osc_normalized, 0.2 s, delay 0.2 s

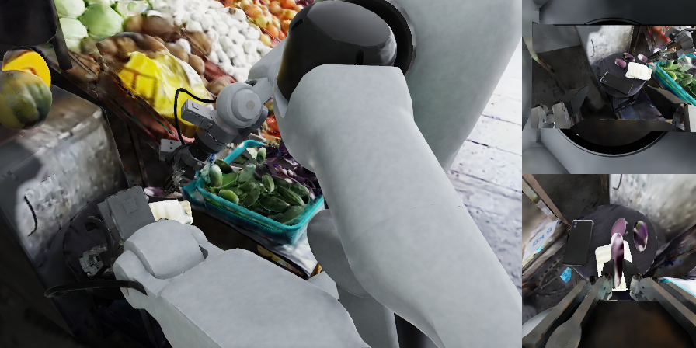R 452 136 4, 43 48 -77, 73 -68 -1, 15. L 294 340 138, 76 -21 -61, -27 -96 -2, 98. Camera -181 541 687, 48 -58 -66, -77 -63 0

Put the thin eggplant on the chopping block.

[0.053, 0.162, -0.035, 0.023, -0.019, 0.046, 1.00, 0.000, 0.000, 0.000, 0.000, 0.000, 0.000, -1.00]
